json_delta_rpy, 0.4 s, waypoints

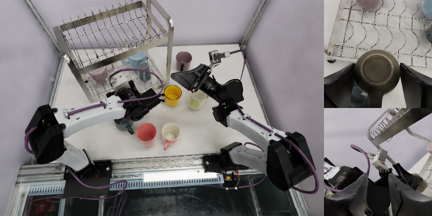R 247 -77 348, 47 80 37, 70 -9 -70, 31. L 278 141 179, 81 45 -37, 51 -86 7, 63. Camera -155 -4 857, 47 -3 -88, -6 -100 0

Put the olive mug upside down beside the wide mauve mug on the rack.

{"right": {"grip": 0.33}, "left": {"position": {"x": 71.0, "y": 30.4, "z": -7.7}, "rotation": {"roll": -0.1, "pitch": -17.7, "yaw": 10.3}, "grip": 0.48}}
